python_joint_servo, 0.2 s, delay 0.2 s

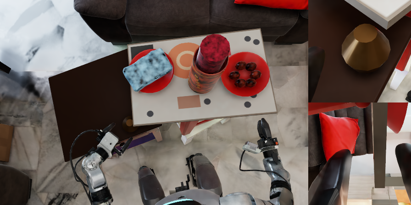R joints 20 -42 1 33 -48 -27 -45, 219 -362 813, 100 -7 -1, 1 0 100, 38. L joints -9 35 8 -3 -2 22 -63, 310 150 827, 57 -67 -48, -79 -60 -9, 76. Camera 145 0 1852, 23 1 -97, -24 -97 -6
right.servo_j([0.352, -0.730, 0.026, 0.568, -0.839, -0.466, -0.787])
right.gripper.move(0.038)
left.servo_j([-0.160, 0.613, 0.140, -0.054, -0.038, 0.389, -1.094])
left.gripper.move(0.076)

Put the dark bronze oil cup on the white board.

right.gripper.move(0.036)
left.servo_j([-0.145, 0.585, 0.159, 0.082, -0.064, 0.291, -1.109])
left.gripper.move(0.078)
